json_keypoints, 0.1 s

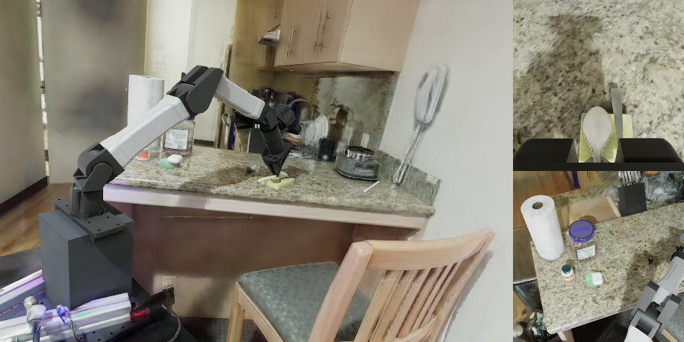R 599 -104 35, 67 0 -75, -1 -100 -1, 8. Camera -302 -637 351, 79 54 -29, 60 -79 15
{"arm": {"points": [519.2, -104.3, 124.7, 599.2, -90.5, 35.2, 598.9, -118.5, 35.0]}}

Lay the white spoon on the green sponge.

{"arm": {"points": [520.4, -101.2, 126.6, 601.1, -91.1, 37.9, 601.1, -111.1, 37.8]}}
